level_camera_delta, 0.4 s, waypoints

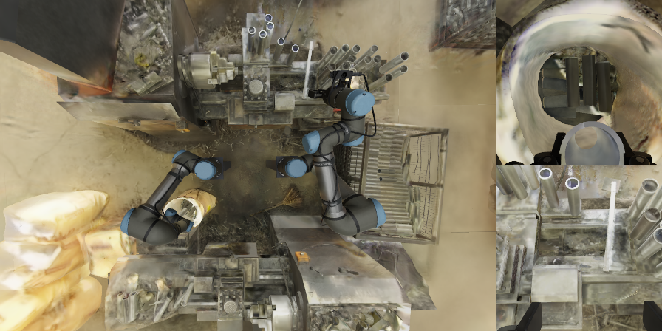R 357 793 323, -2 87 49, 100 1 2, 87. L -608 1433 -527, -5 100 -7, -79 0 62, 45. Camera 2137, 1 100 -4, 100 -1 0

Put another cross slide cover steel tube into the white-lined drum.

R500500500500500500501 L493679495500500500460
